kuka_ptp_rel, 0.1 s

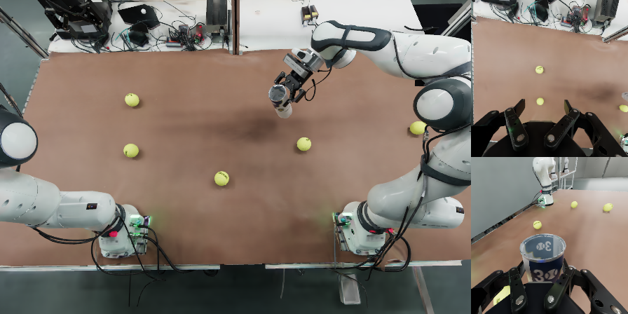R joints -13 28 35 -103 32 108 -115, 488 -174 224, -47 59 -66, 83 56 -9, 74. L joints 0 0 -2 -87 -2 90 -9, 564 507 499, 3 -4 -100, 13 -99 5, 85. Camera -97 16 1065, 35 0 -94, -1 -100 -1

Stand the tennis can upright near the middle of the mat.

R: PTP_REL {A1 1.38, A2 3.06, A3 0.93, A4 2.07, A5 0.85, A6 -0.10, A7 -0.93}
R: GRIP(34.9)
